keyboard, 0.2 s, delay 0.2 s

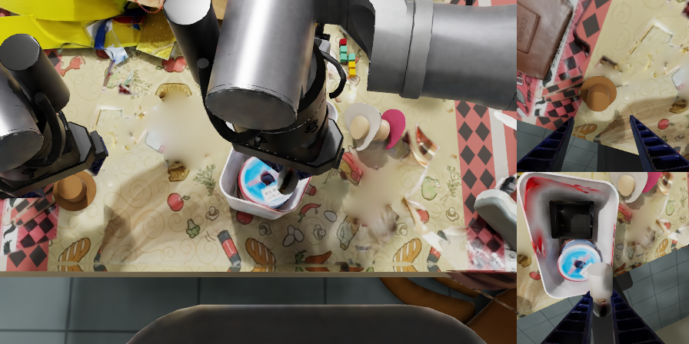R 64 691 163, 17 98 -6, 93 -18 -32, 21. L -220 790 170, 0 100 -1, 91 0 41, 70. Camera 858, 4 97 23, 100 -4 0

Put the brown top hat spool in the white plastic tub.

R> x21 L> f1 s1 x1
